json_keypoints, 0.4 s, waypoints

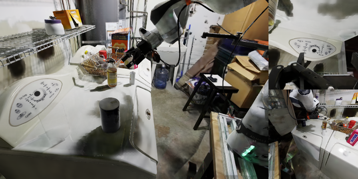R 671 31 217, 56 56 -62, -72 69 -3, 84. Camera 345 625 468, 34 -79 -52, -90 -43 5
{"arm": {"points": [604.4, -35.4, 291.2, 709.1, -4.5, 219.1, 633.9, 67.3, 215.8]}}

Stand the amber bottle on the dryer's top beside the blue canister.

{"arm": {"points": [672.6, -140.5, 314.4, 781.6, -136.6, 242.2, 728.2, -47.1, 241.6]}}
